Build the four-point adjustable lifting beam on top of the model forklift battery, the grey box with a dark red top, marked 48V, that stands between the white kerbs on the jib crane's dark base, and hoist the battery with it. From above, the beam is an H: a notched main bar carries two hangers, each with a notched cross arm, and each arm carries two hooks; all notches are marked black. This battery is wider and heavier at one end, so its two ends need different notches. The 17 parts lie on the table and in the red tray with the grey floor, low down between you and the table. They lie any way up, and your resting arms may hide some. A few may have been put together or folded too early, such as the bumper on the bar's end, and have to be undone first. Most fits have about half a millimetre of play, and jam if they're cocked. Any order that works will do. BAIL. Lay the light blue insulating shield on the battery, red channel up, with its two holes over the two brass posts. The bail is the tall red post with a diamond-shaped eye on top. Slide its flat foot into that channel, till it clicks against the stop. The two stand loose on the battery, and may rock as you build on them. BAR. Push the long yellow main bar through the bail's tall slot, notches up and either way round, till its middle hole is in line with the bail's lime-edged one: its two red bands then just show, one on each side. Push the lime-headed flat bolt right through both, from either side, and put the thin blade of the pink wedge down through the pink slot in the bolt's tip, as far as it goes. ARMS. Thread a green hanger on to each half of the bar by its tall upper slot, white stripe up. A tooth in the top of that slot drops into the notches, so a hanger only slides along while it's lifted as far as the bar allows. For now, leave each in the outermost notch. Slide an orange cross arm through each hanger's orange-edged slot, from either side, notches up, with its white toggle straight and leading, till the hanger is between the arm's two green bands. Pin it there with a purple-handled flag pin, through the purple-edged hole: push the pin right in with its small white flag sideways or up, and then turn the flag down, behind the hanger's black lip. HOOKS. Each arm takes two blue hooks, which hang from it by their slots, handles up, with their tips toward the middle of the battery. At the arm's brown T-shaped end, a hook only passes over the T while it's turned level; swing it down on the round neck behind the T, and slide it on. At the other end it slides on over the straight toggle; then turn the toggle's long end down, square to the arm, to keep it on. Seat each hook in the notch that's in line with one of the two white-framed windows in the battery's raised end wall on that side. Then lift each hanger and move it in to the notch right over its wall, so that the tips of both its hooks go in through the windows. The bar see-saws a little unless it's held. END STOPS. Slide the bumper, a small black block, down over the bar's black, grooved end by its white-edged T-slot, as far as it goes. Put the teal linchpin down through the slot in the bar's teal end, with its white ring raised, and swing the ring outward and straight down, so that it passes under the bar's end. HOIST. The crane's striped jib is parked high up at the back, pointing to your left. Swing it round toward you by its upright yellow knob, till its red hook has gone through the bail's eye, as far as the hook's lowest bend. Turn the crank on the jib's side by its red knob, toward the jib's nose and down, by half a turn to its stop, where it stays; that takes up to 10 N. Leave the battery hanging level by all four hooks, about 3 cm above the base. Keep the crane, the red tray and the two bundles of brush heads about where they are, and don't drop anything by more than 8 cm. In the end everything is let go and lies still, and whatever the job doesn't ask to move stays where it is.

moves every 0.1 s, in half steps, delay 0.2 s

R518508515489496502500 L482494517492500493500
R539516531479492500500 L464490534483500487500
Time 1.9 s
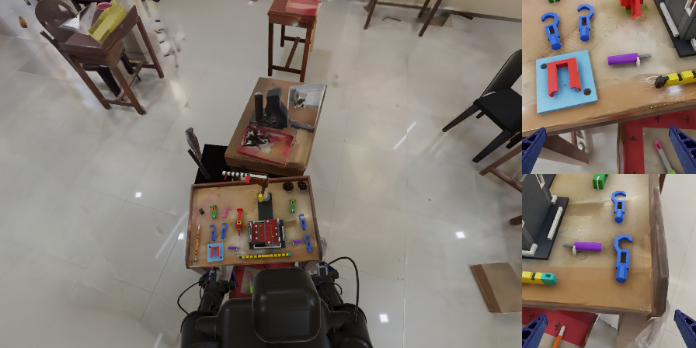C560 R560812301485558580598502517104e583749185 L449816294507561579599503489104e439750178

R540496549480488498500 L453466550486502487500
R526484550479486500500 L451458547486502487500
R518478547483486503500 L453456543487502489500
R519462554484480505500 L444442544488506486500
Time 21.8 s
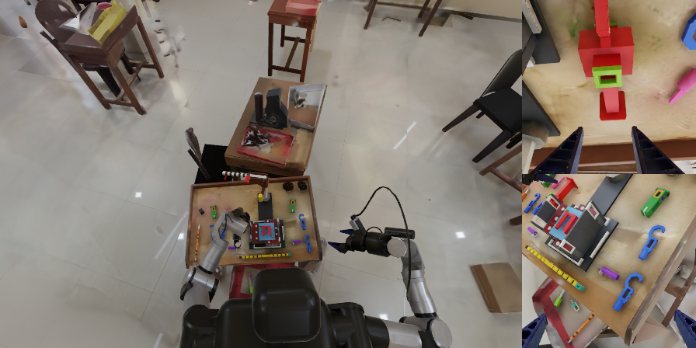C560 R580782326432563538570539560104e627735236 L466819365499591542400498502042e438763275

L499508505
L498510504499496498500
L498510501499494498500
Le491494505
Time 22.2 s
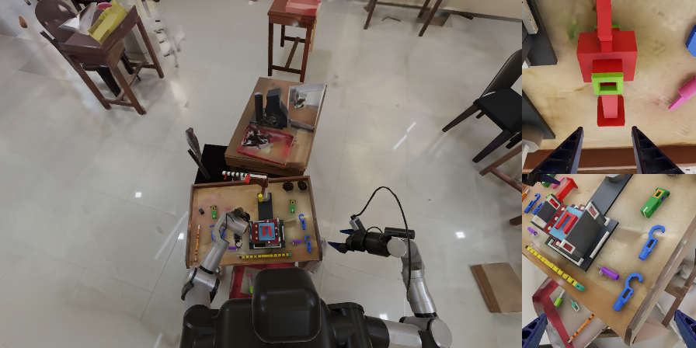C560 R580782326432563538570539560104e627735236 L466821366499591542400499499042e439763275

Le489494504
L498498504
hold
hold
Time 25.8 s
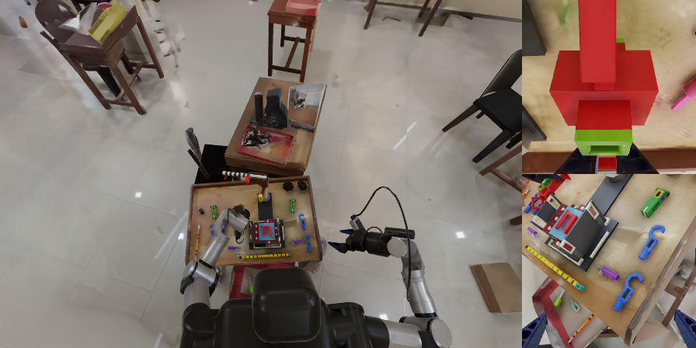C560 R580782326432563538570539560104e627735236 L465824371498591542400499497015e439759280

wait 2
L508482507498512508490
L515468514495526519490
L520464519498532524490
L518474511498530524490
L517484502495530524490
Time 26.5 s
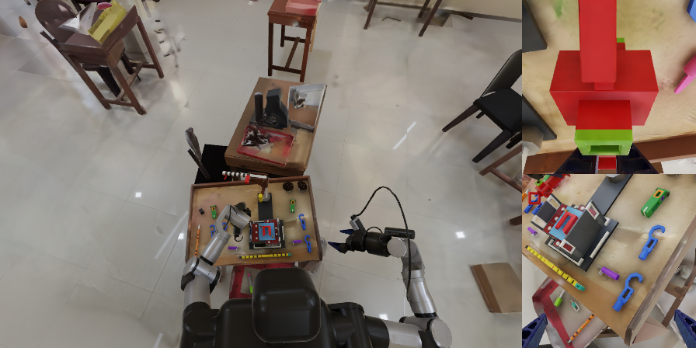C560 R580782326432563538570539560104e627735236 L467820373495591540401491509015e440756283

L517484502497530523490
L518488499497530523490
L520490498499532522490
L520488498499532522490
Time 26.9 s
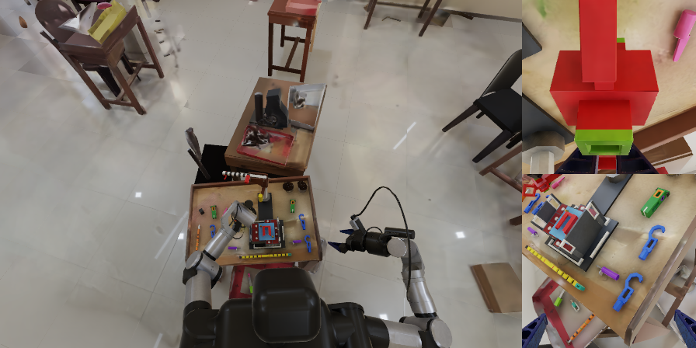C560 R580782326432563538570539560104e627735236 L470816373489591540408475531015e442752287

L518490494500532523490
L520488495501532522490
L519490493500532521490
L518488492501532522490
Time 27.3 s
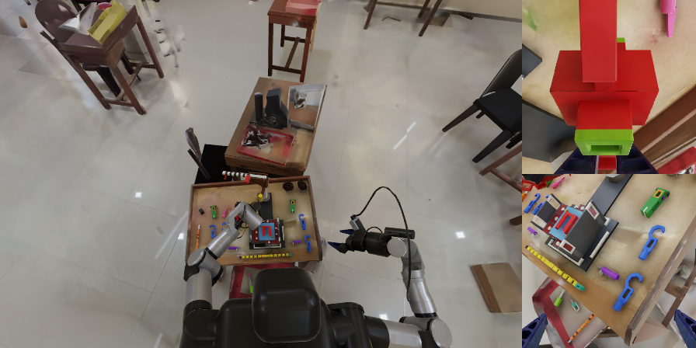C560 R580782326432563538570539560104e627735236 L474815372484589542423462551015e444750289

L518490492501532522490
L520492491501534522490
L517490490503532521490
L520490486503532521490
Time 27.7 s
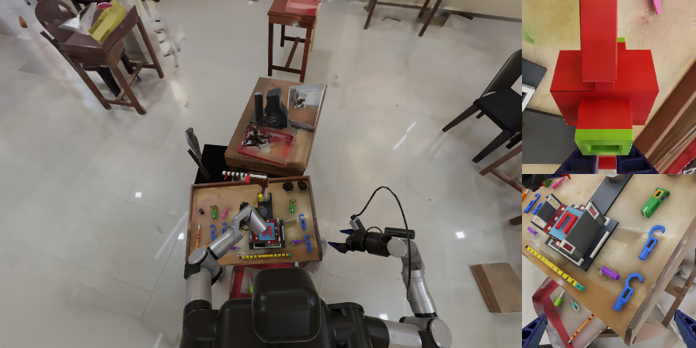C560 R580782326432563538570539560104e627735236 L478813370480587546443452567015e444750289

L520492486503534521490
L520492486503534521490
L520490486504532523490
L522490485506532522490
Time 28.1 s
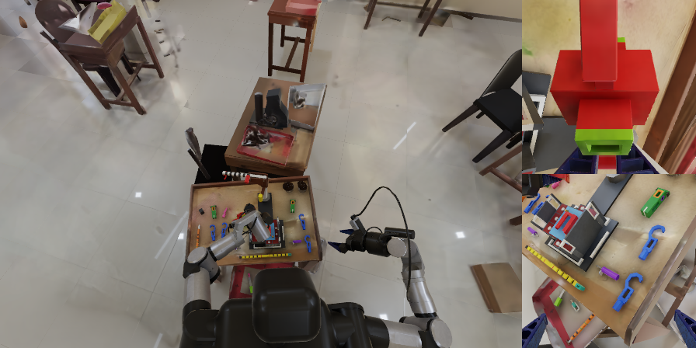C560 R580782326432563538570539560104e627735236 L481812367479583552469444576015e442750289

L521490484506532522490
L520492482506532522490
L522490483506532522490
L521490481506532522490e495506496
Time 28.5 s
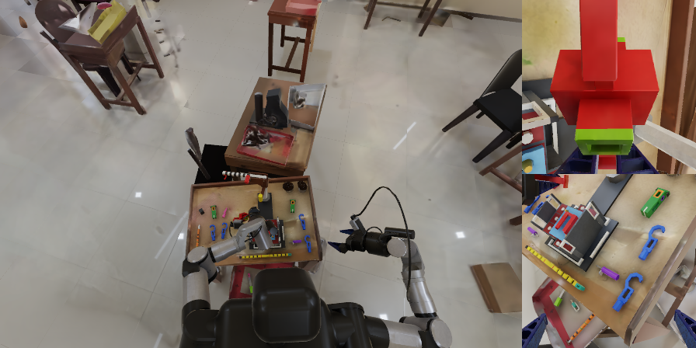C560 R580782326432563538570539560104e627735236 L485811363479577560496438579015e441749289

L521490481506532522490e496508493
L520494475506530522490
L518492476507530524490
L521492476507530524490
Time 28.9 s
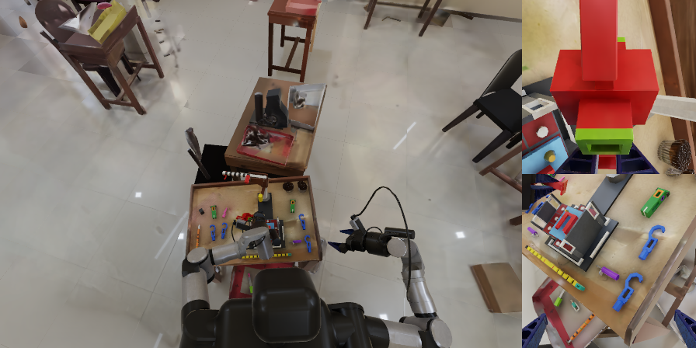C560 R580782326432563538570539560104e627735236 L489809359481571567524437574015e440750288

L522490478508530526490
L521490476508530526490
L518490476508530526490
L518492476508528526490
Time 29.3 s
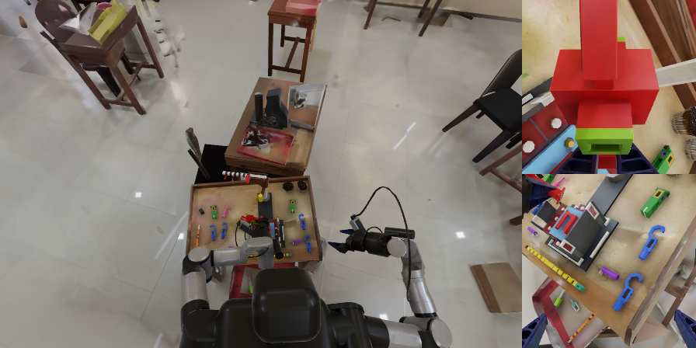C560 R580782326432563538570539560104e627735236 L493807354484565574549440563015e439749288

L519492473508528526490
L521492472506528527490
L521494472507526528490
L521496472507526528490e514504501
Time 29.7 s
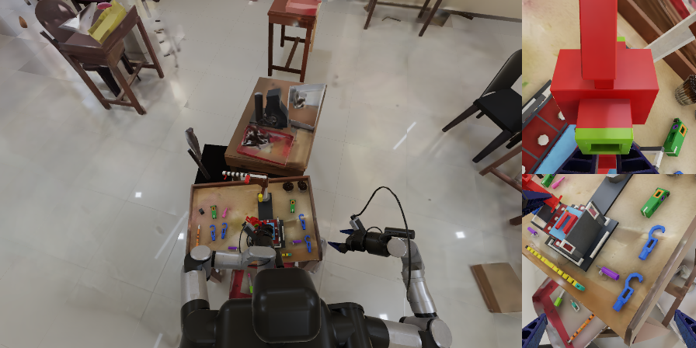C560 R580782326432563538570539560104e627735236 L496806349488559580571449548015e440748289

L520498470505526529490e513506499
L517502469504524530490
L517504469504524530490
L517506469504524530490
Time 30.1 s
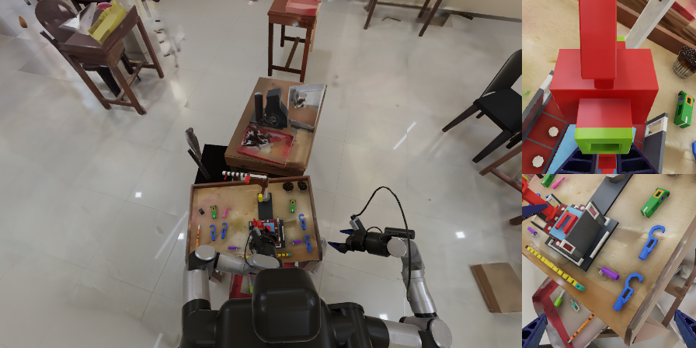C560 R580782326432563538570539560104e627735236 L500806343491553584588464532015e443748290

L514512469504524530490
L513516474503520526490
L508518482502514520490
L505516488502510515490e506518487
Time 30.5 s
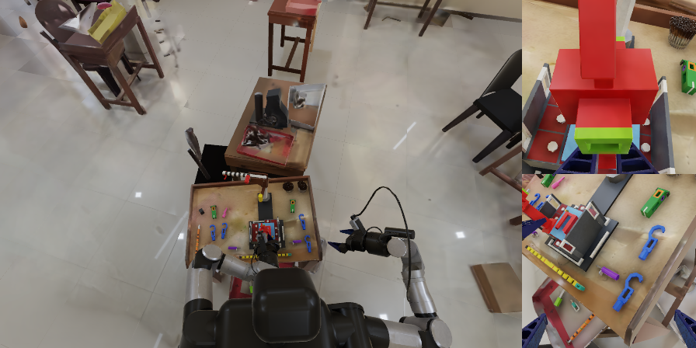C560 R580782326432563538570539560104e627735236 L503808336495550586597484516015e447748290

L502510492502506511490e501518486
L499514491500504507490
L500510496500504507490
L500512496500504507490
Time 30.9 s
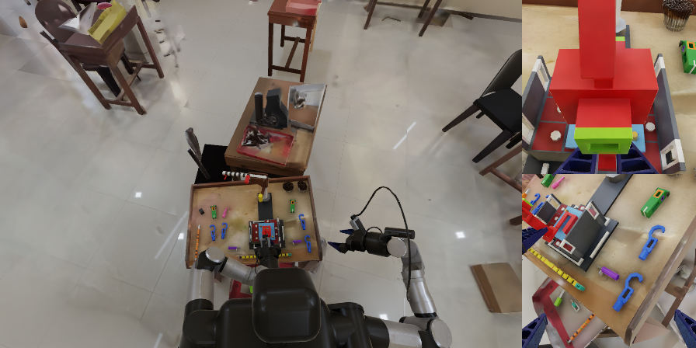C560 R580782326432563538570539560104e627735236 L504811333496549587599493509015e448751289

L501510495
L501510495500502504490e498520485
L502510496501504506490e496522481
L501508497
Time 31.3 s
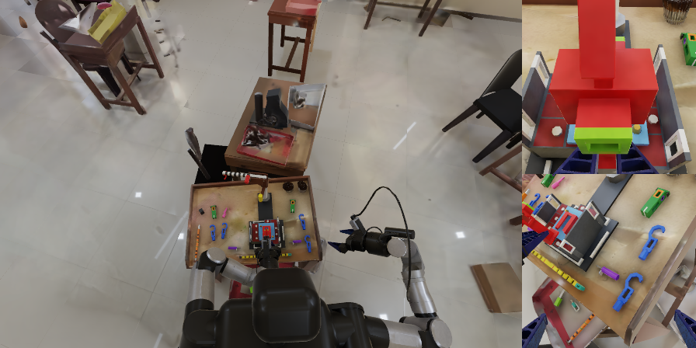C560 R580782326432563538570539560104e627735236 L504813332496549587600497507015e449752288

hold
hold
hold
L502504503
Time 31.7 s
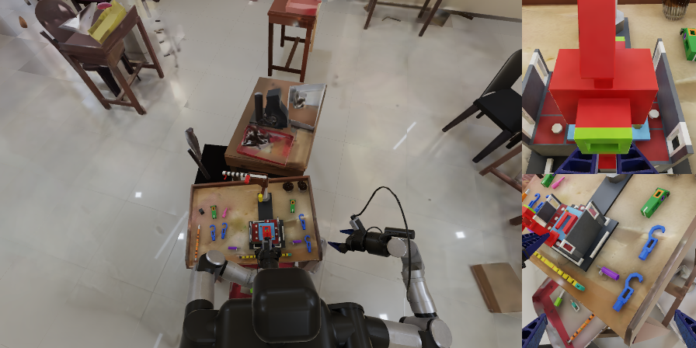C560 R580782326432563538570539560104e627735236 L504814331496549587600499505015e448754286

L500510504
L500512504
L499508503
L500506504e495516487
L500508504e495518484
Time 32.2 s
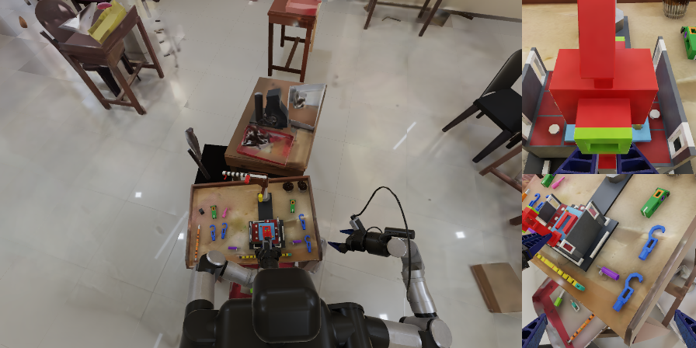C560 R580782326432563538570539560104e627735236 L504815332496549587600499505015e448755286

L497510502
L499502503
hold
hold
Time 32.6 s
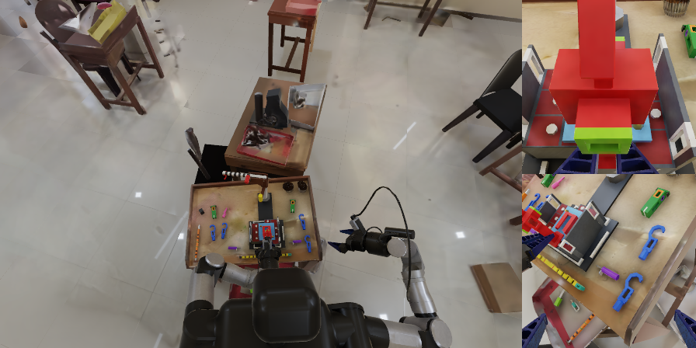C560 R580782326432563538570539560104e627735236 L504817333496549587600499505015e448757284

hold
L499500505
L499500510
L498500513
L497500511
L497500511
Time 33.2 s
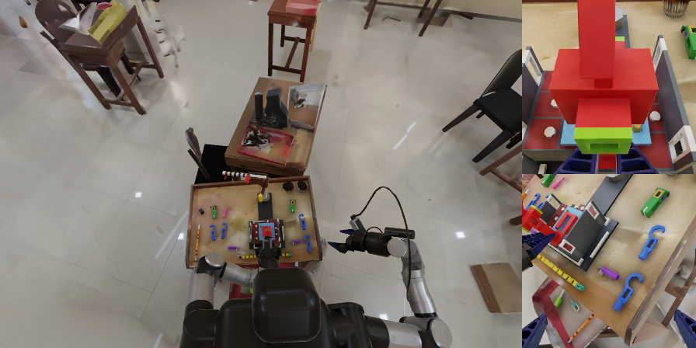C560 R580782326432563538570539560104e627735236 L504817334496549587600499505015e448757284

L497500511e495508491
L496500514e492510491
L498502508
L498500508
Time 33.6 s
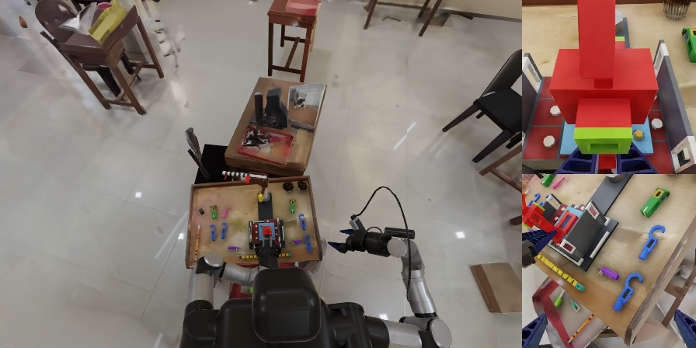C560 R580782326432563538570539560104e627735236 L504817336496549587600500505015e447757284

L499500510
L498500513
L499500510
L499500510
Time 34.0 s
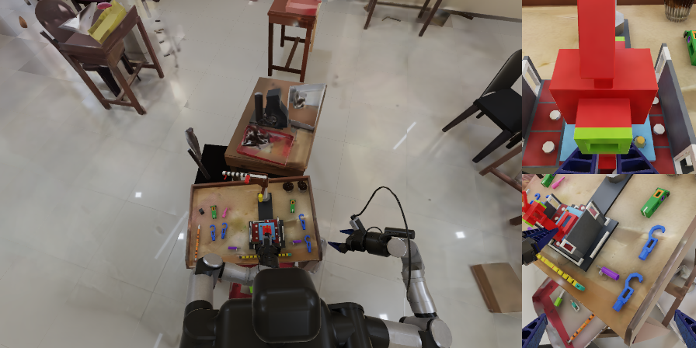C560 R580782326432563538570539560104e627735236 L504817337496549587600499505015e447757283

L498500513e496506493
L498500513e496508493
L498500508
L499500510
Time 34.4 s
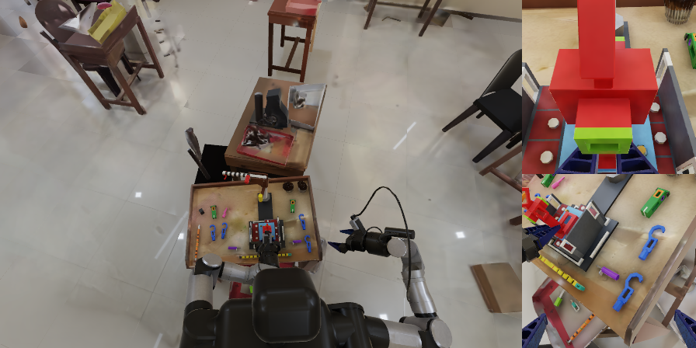C560 R580782326432563538570539560104e627735236 L504817339496549587600500505015e446757283

L498500513
L498500513
L498500508
L499500510
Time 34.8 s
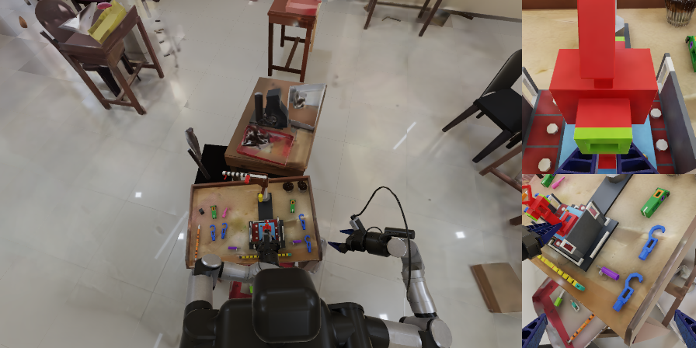C560 R580782326432563538570539560104e627735236 L504817341496549587600499505015e446758283

L498500513
L498500513e500504496
L498500508e499506494
L498500508
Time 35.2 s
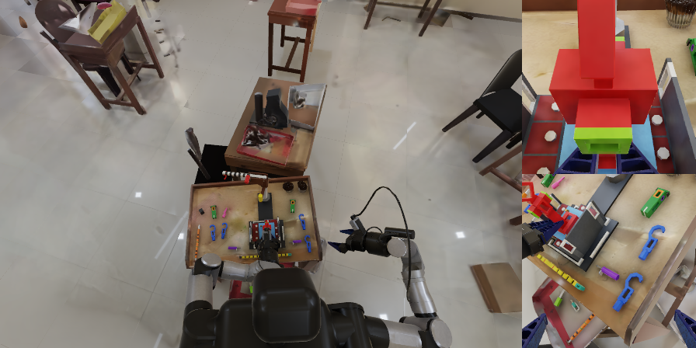C560 R580782326432563538570539560104e627735236 L504817343496549587600499505015e446757283

L498500513
L498500513
L499500510
L499500505
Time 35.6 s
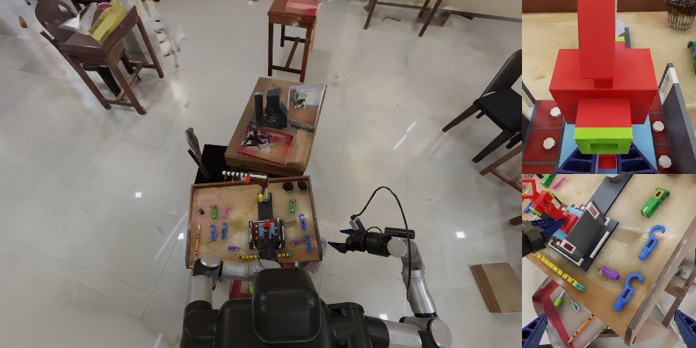C560 R580782326432563538570539560104e627735236 L503817345496549587600499505015e446758283

hold
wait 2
L499500503500500500514
L499500503500500500512
L498500501500500500510
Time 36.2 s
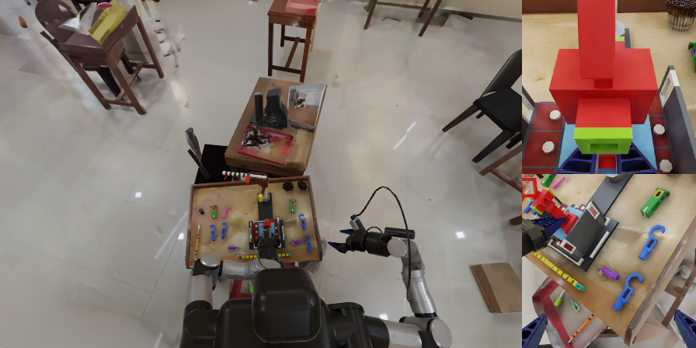C560 R580782326432563538570539560104e627735236 L503817346496549587600499505016e446757283

hold
hold
hold
L502492487
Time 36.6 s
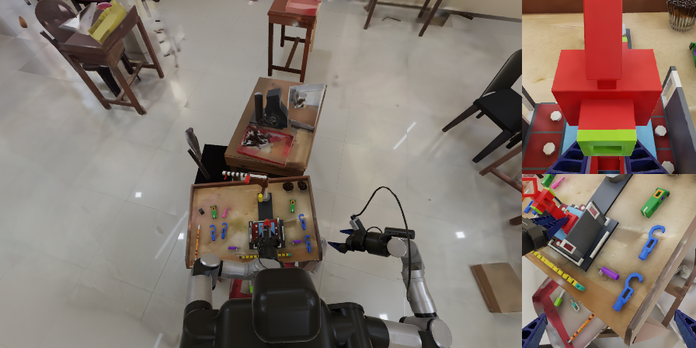C560 R580782326432563538570539560104e627735236 L503817346496549587600499505026e445757283

L502486476
L503480461
L503476450
L496492454490490490510
L489510465482482480510e487524473
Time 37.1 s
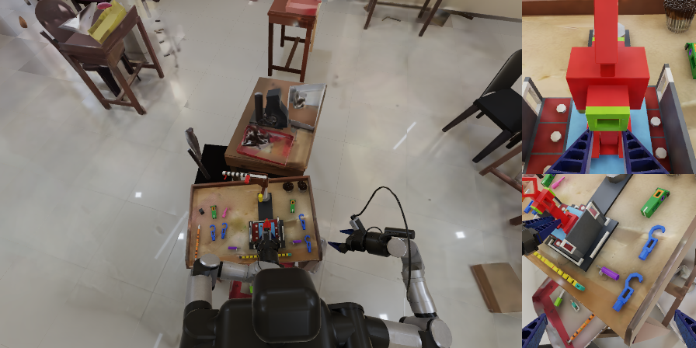C560 R580782326432563538570539560104e627735236 L503813341495549587600499506026e445758282

L483514475480478477507e482526469
L482516476477476476500
L483510478477476476500
L482508480480478477500
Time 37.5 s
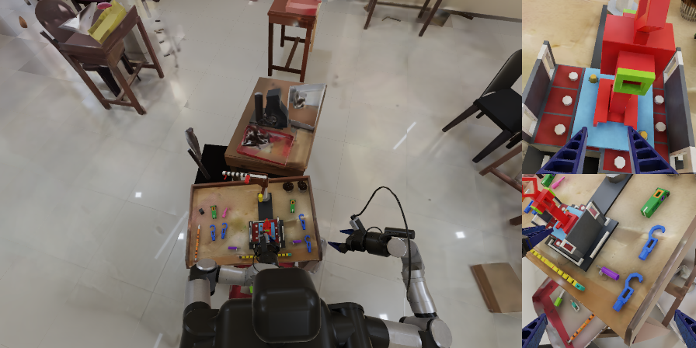C560 R580782326432563538570539560104e627735236 L501814334492560580598488518036e442761278

L482508480480478477500
L484510479479478475500
L485508481479476475500
L483508482480476477500e483514475
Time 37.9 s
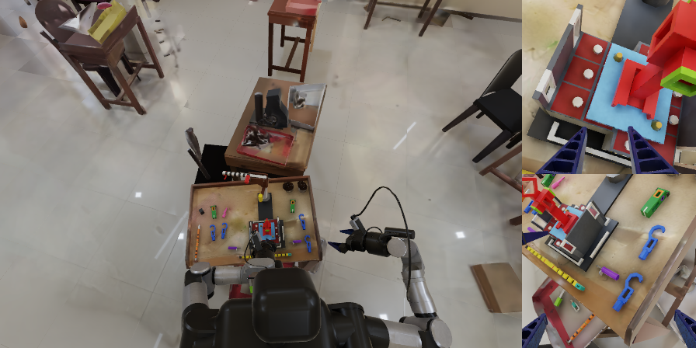C560 R580782326432563538570539560104e627735236 L498816330492573568590476536036e439763275

L483506482480478477500e482514473
L480508481480478477500
L482506485479476475500
L484508484479476475500
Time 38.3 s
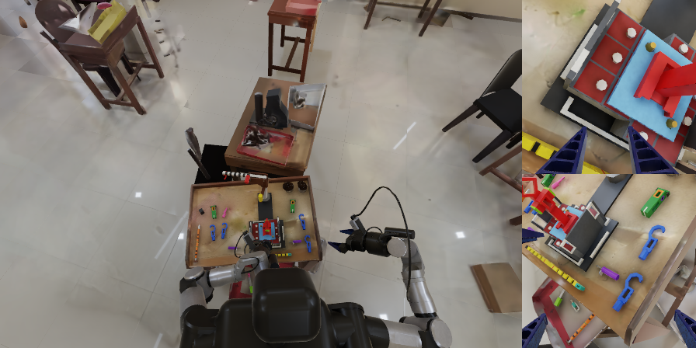C560 R580782326432563538570539560104e627735236 L495818326495583555578469554036e435765271

L483506487480476477500
L484508484480478477500
L483506487480478477500
L482508485480476477500e471496486
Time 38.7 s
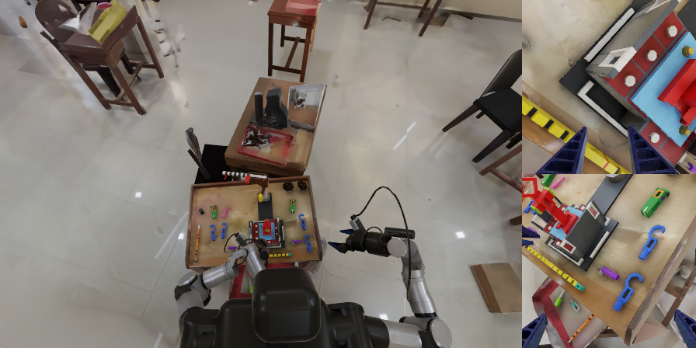C560 R580782326432563538570539560104e627735236 L492819323502591541562467571036e431766267

L481508488480476477500e470494487
L481508488480478477500
L481510488478476478500
L481512488478476478500
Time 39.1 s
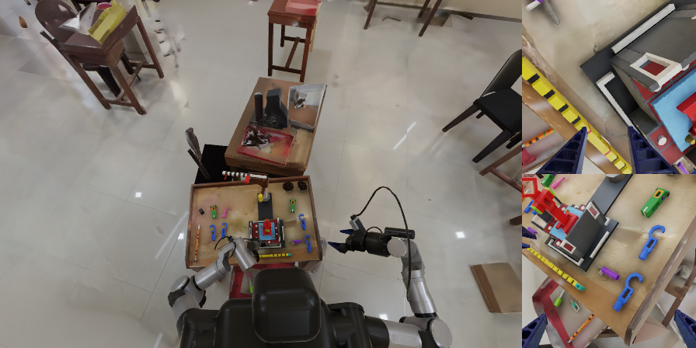C560 R580782326432563538570539560104e627735236 L489820320513595528544469584036e426766264

L481510488480476477500
L481512488478476478500
L481512488478476478500e481500479
L482512489479476480500e483500478
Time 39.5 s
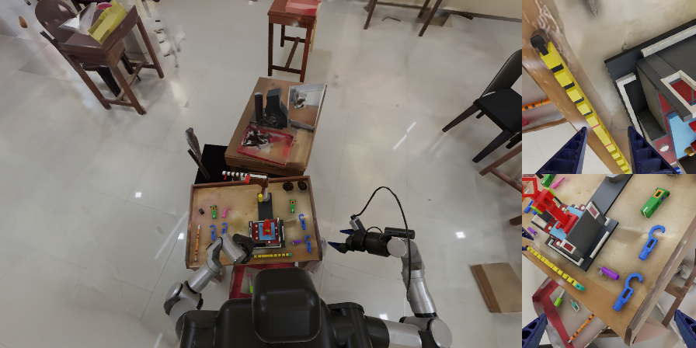C560 R580782326432563538570539560104e627735236 L486822317525595517526477594036e423766259

L487510494487486489500
L492508493489488488500
L495508491487486485500
L491510492485484486500
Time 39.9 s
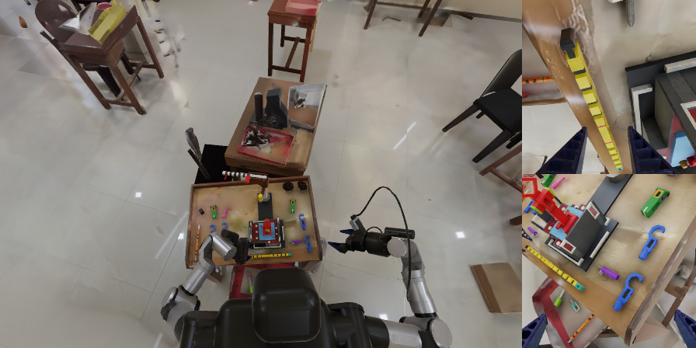C560 R580782326432563538570539560104e627735236 L484823315536593509511486598036e420767256

L493510492487484485500
L496512493487484485500
L497514490485484486500
L499508494491490492500
